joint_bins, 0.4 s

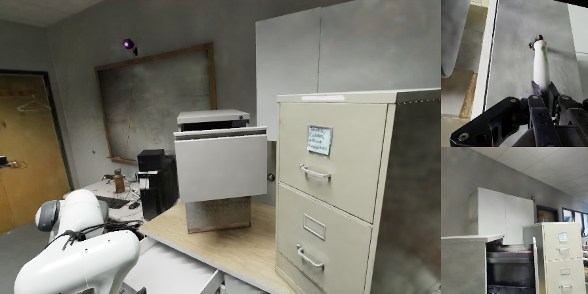R joints 64 79 19 -95 -66 77 82, 223 284 -88, 68 -72 -13, -20 -1 -98, 13. Camera -197 -536 781, 82 52 -23, 53 -85 -5

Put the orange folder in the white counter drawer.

132 133 129 141 128 124 122 130
